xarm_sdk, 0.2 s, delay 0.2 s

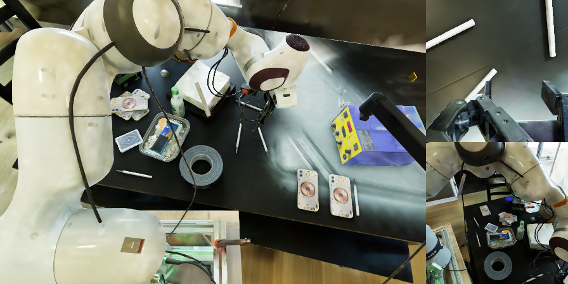R 472 -424 67, -1 0 -100, 80 -59 -1, 61. Camera -10 -188 809, 44 -3 -90, 0 -100 4
arm.set_servo_cartesian([472.3, -424.1, 67.0, -179.6, 0.4, 53.6])
arm.set_gripper_position(584)

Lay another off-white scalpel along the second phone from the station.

arm.set_servo_cartesian([561.1, -385.5, 55.4, -179.8, -0.1, 65.0])
arm.set_gripper_position(579)
